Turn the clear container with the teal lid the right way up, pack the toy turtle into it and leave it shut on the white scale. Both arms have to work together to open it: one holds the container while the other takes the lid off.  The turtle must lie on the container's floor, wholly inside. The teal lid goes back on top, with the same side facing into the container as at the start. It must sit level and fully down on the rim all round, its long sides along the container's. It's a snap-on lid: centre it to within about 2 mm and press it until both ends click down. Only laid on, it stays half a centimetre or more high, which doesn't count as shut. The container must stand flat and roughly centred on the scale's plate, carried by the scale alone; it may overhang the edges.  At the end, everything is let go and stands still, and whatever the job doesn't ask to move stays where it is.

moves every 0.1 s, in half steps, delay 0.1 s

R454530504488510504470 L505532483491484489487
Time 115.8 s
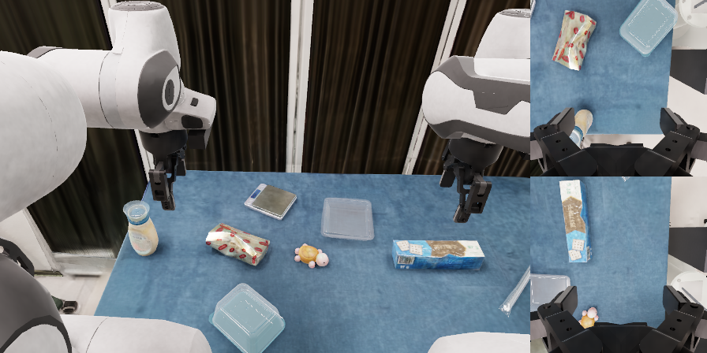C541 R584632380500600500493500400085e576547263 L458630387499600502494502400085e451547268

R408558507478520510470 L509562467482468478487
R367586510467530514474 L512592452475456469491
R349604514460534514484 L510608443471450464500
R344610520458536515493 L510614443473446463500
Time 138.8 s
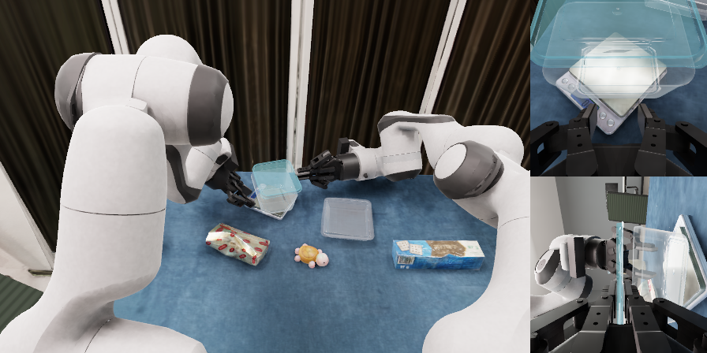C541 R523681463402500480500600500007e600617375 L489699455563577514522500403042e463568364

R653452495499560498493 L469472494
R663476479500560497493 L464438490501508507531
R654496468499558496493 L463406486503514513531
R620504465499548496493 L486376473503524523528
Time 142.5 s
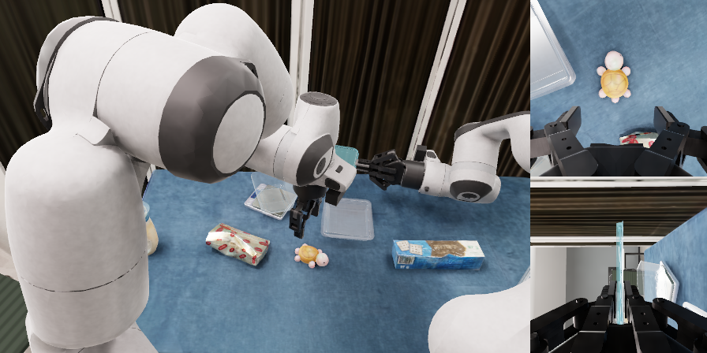C541 R562675464405500530500600500007e622591359 L524679411500600500450500414073e475547330

L501502504
L501502504
L501502504
L501500504
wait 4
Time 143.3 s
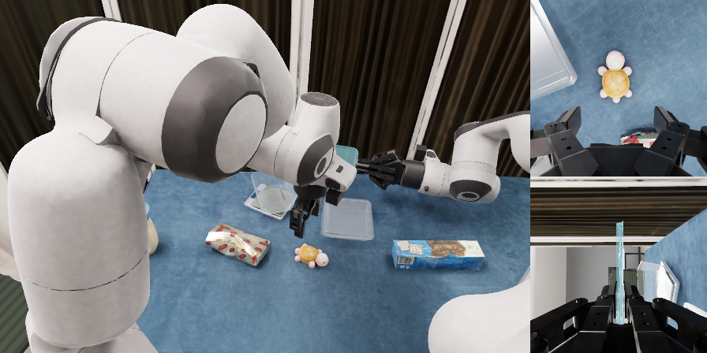C541 R562675464405500530500600500007e622591359 L524680411500600500450500414073e476547331

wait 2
L506540498500498500493
L513580494500498500493
L518608493500496500500
L521622491
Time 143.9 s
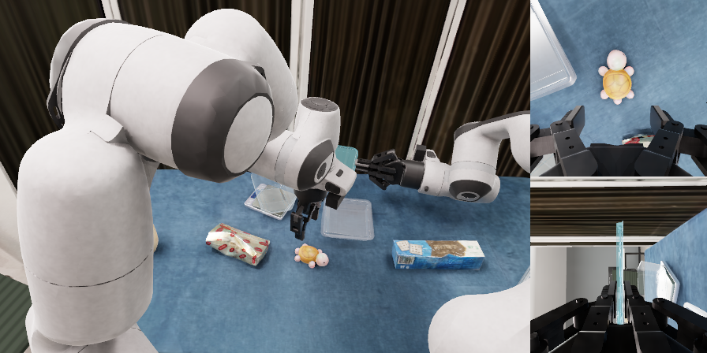C541 R562675464405500530500600500007e622591359 L524684412499600501450500414066e478549333

L519608492497496497500
L516590497499496496500
L513566503499496496500
L511550507
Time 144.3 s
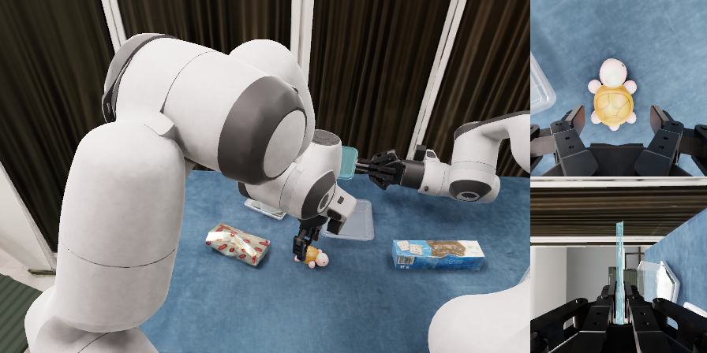C541 R562675464405500530500600500007e622591359 L526701410498600500451499413066e485556340

L509530505
L511516504
L510506502
L508500501
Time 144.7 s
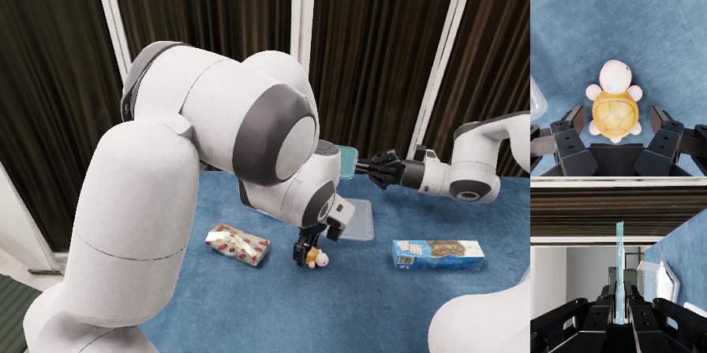C541 R562675464405500530500600500007e622591359 L526706410498600500452499413066e488559343

L508498501
L507498499
L504500499
hold
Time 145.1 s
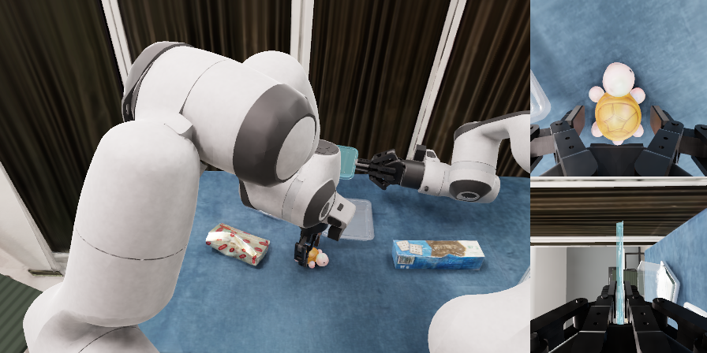C541 R562675464405500530500600500007e622591359 L527706411499600500452500412066e488559343

hold
L499500498500502500460
L499500498500500500460
L500500497500500500460
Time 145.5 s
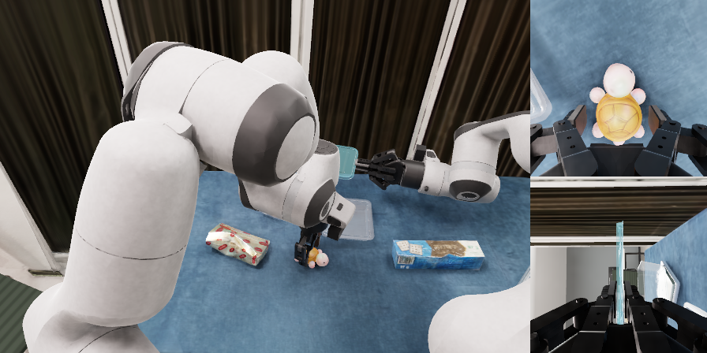C541 R562675464405500530500600500007e622591359 L527706411500600500452500412058e488559344

L500500497500500500460
L499500498500500500460
L499500498500500500466
L499500498500500500466
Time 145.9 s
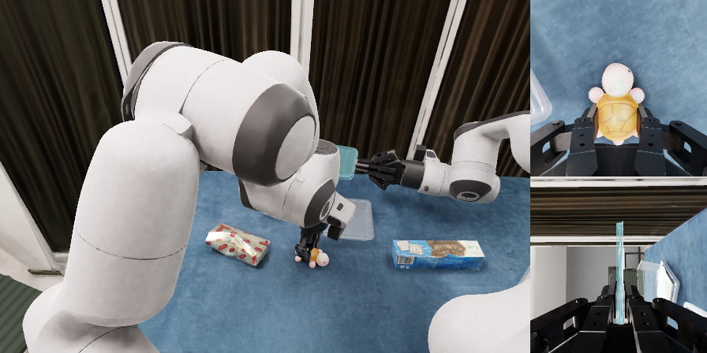C541 R562675464405500530500600500007e622591359 L527706411500600500452500412035e488559344

L499500498500500500466
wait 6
L498474501500502500490
L497450503500504500490
L490402516500520500490
L481360528498534501490
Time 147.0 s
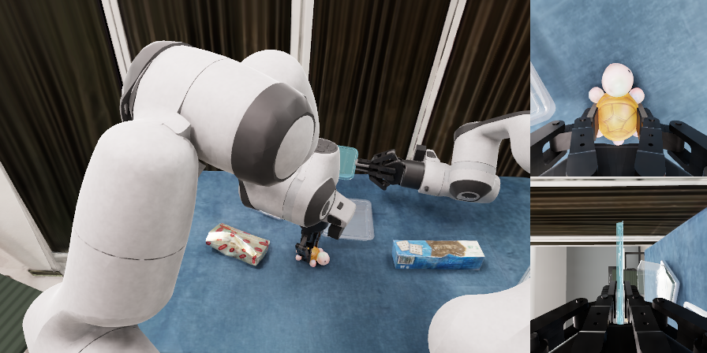C541 R562675464405500530500600500007e622591359 L528704411501600501450501413035e487558343

L463346550497548503490
L451348570498554504490
L435388601498558504490
L426430621498560507490
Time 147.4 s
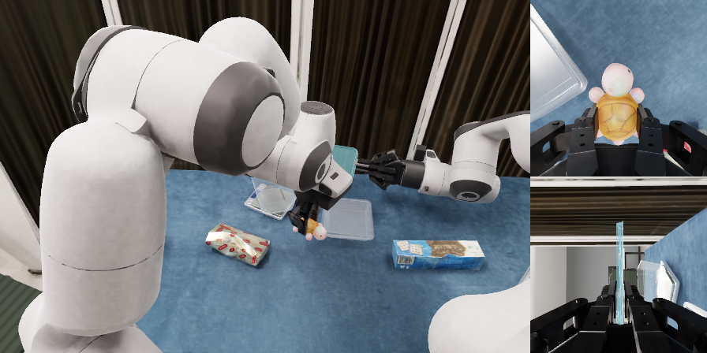C541 R562675464405500530500600500007e622591359 L525685420503600501432503427035e479552339

L421468641498562507490
L422490652496562508490
L431504650496558508490
L440508646496554508490
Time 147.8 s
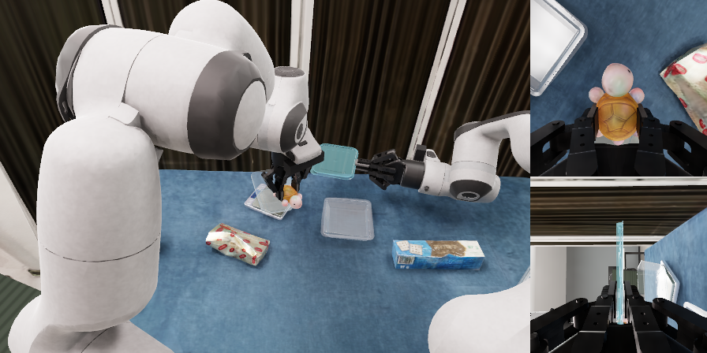C541 R562675464405500530500600500007e622591359 L512678439503600502413504451035e474553344

L455508623496544508490
L466504604495538507490
L479500573495528507490
L487498551495518507490
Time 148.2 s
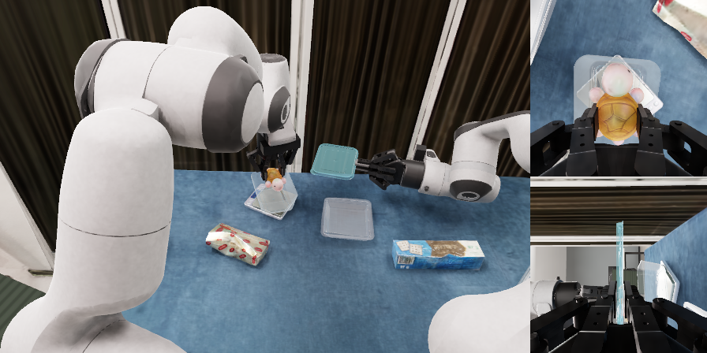C541 R562675464405500530500600500007e622591359 L504679456503600502404504471035e473560354

L493496529496512508490
L495494517496506508490
L496492508496504508490
L494492505495502507490
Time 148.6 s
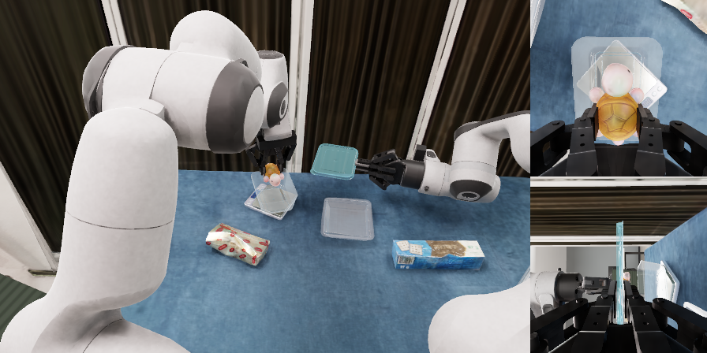C541 R562675464405500530500600500007e622591359 L504680461503600502403503476035e473563358

L493492503495502507490
L493492503495502507490
L494494505497502505490
L495496504
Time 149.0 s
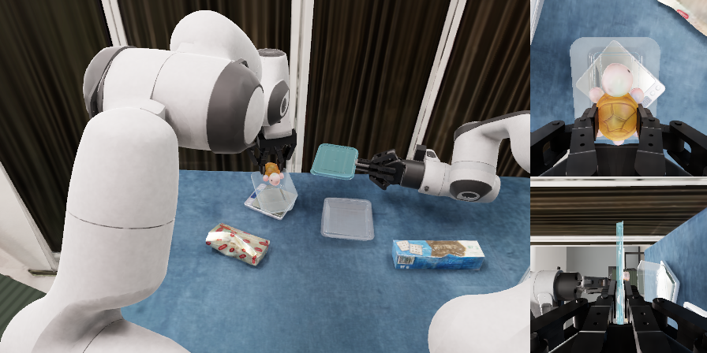C541 R562675464405500530500600500007e622591359 L503679461501600500403502478035e473564358

hold
hold
hold
hold
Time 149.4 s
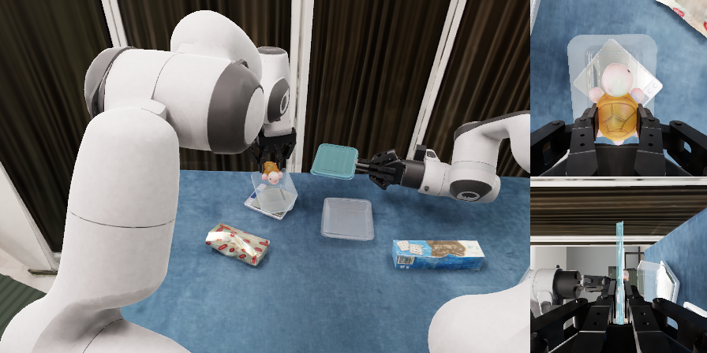C541 R562675464405500530500600500007e622591359 L503679462500600500402500478035e473564358

hold
hold
hold
L508526494
L516552487
